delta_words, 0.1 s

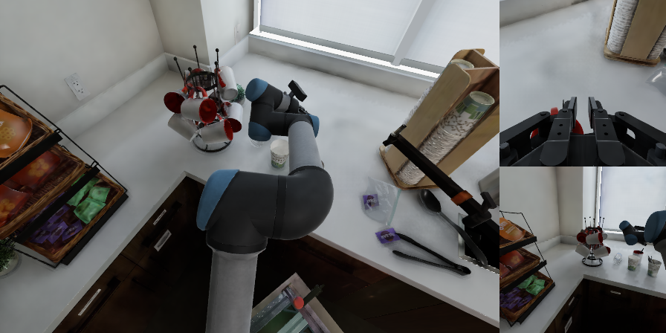R 241 620 708, 78 59 19, 27 -5 -96, 16. Camera 817, 0 80 60, 100 0 0

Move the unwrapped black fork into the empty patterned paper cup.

R left 32 up 13 near 70 tipnear 3 ccw 12 tipleft 4 close 1
